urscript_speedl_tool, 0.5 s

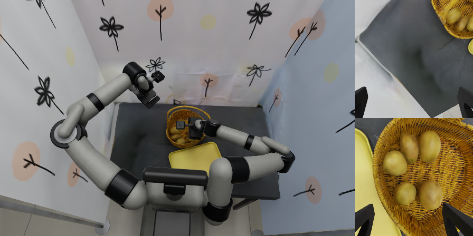R 93 1020 518, -30 93 19, -1 -20 98, 69. L -124 778 562, 2 96 29, 71 19 -68, 89. Camera 1197, 2 86 51, 100 -2 0

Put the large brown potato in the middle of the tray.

speedl(in_tool([0.008, 0.004, 0.002, -0.02, 0.02, -0.01]), a=5) # right
rq_move(56) # right
speedl(in_tool([0.000, 0.000, 0.000, 0.00, 0.00, 0.00]), a=5) # left
rq_move(2) # left
